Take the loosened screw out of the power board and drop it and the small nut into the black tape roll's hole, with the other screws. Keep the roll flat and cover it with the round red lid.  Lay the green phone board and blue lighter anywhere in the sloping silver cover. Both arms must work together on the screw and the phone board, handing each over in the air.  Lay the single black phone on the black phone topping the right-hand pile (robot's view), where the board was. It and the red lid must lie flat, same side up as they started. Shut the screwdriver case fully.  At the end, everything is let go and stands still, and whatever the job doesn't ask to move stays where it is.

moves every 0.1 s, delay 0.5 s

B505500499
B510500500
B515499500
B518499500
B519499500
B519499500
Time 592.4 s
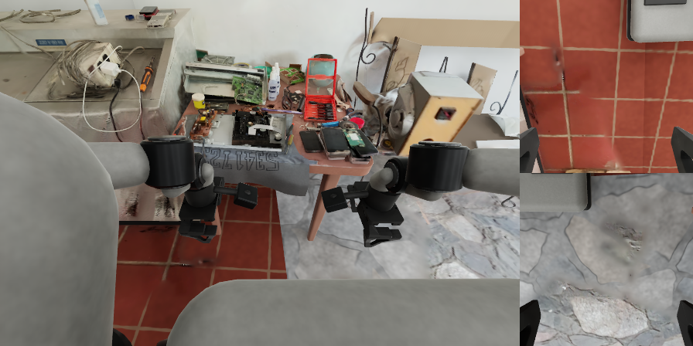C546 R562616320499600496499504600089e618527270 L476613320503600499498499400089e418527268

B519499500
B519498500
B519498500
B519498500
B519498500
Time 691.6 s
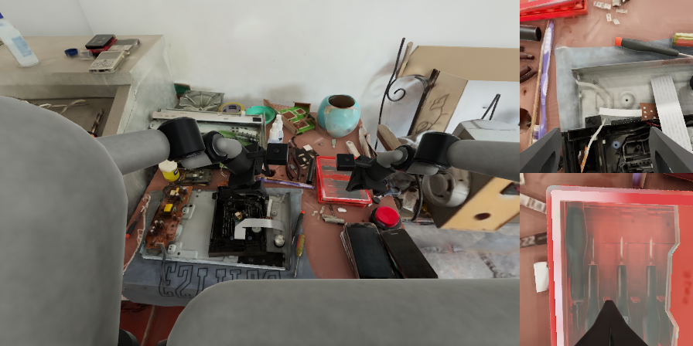C545 R567631357464592516509486599000e613537279 L507609343556582511488521403059e420542277

R502503501
R502503501
R502504500
R502504500
R502503500
R502503501
R502503501
R502493500
R502482500
R502467498500501500514
R505456497500501500507
R510457493500501500524
R514463488500501500518
R516467483500501500534
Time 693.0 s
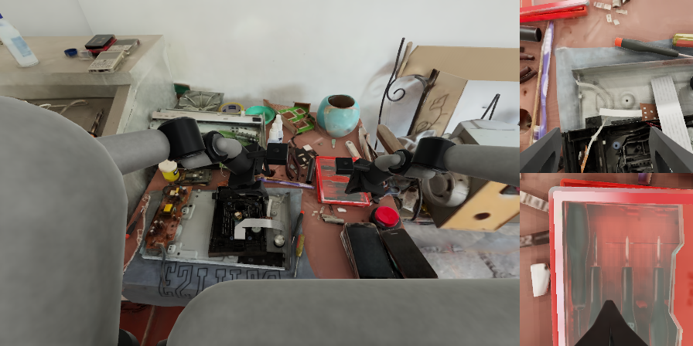C545 R567633357464592516509486599000e612538279 L507609343556582511488521403059e420542277

R516467482500501500524
R513471486500501501526
R510476489500501501514
R504488493499500501507
R499495497
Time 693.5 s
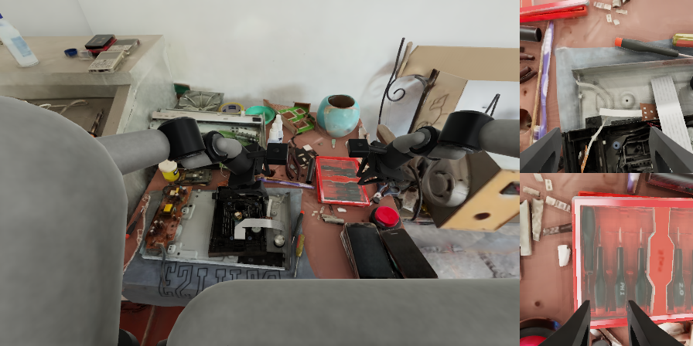C545 R571614353465592517509486599029e616526272 L507609343556582511488521403059e420542277

R498498499
R498498500
R498498500
R499499500
hold
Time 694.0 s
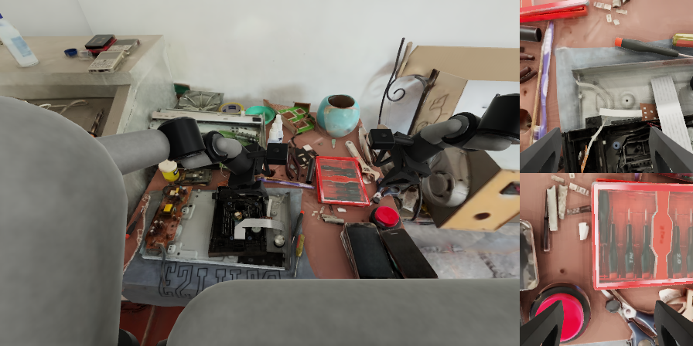C545 R577604348465592517509486599059e617518263 L507609343556582511488521403059e420542277

hold
hold
hold
hold
hold
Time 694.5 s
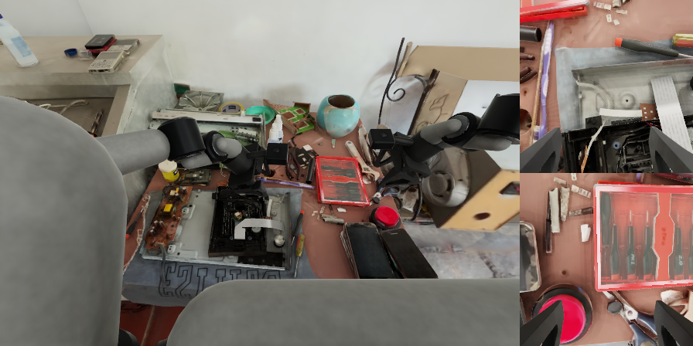C545 R576604348465592516510486599059e617518263 L507609343556582511488521403059e420542277

hold
hold
hold
hold
hold
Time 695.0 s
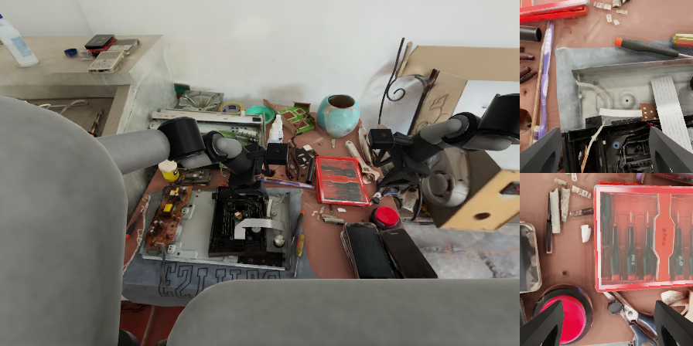C545 R576604348464592516510486599059e617518263 L507609343556582511488521403059e420542277

hold
hold
hold
hold
hold
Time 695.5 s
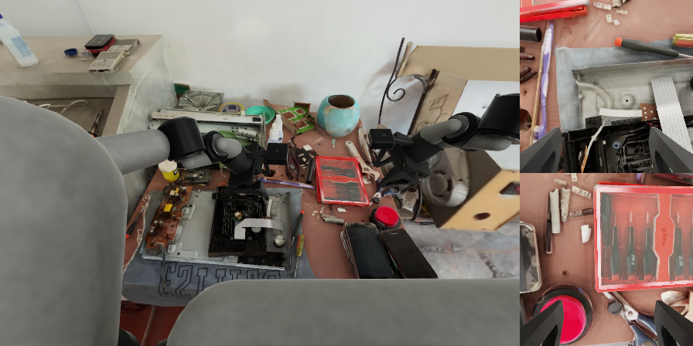C545 R576604348464592516510486599059e617518263 L507609343556582511488521403059e420542277

done
